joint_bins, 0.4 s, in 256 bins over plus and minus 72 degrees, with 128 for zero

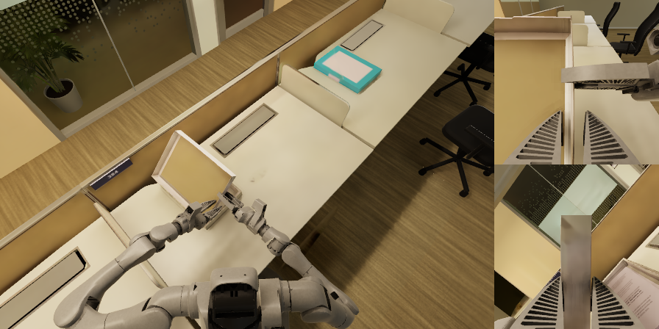R joints -68 -38 -23 -133 75 -8 -4, 468 68 263, 70 71 0, 46 -46 -76, 45. L joints 104 78 -41 -146 -75 31 2, 430 103 227, 60 -59 -54, -70 -71 -2, 34. Camera -90 -42 1452, 52 0 -86, -3 -100 -1

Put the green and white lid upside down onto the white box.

128 128 128 128 128 128 128 0 132 115 117 122 131 137 120 75
